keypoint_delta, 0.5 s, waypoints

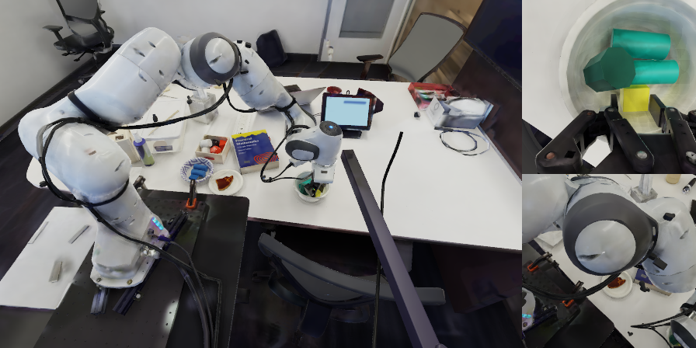R 228 811 618, 4 100 4, 81 -6 58, 42. Camera 850, 0 75 66, 100 0 0

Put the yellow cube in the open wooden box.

R501502501536498523467503473
